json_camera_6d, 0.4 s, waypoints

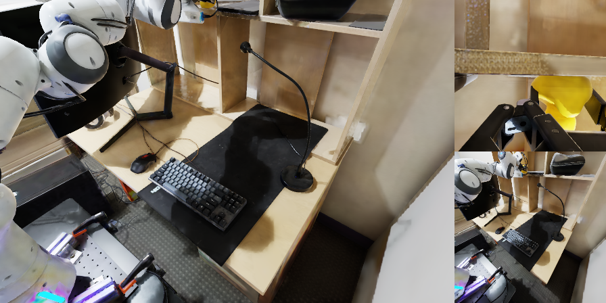R -86 -625 927, 39 -33 86, -91 -26 31, 54. Camera 643, -1 -76 -65
{"arm": {"position": [-0.086, -0.625, 0.927], "rotation": [-0.120, 0.906, 0.406, -0.914, -0.261, 0.312], "gripper": 0.054}}

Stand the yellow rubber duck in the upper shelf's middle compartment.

{"arm": {"position": [-0.081, -0.624, 0.926], "rotation": [-0.118, 0.905, 0.409, -0.912, -0.261, 0.316], "gripper": 0.015}}
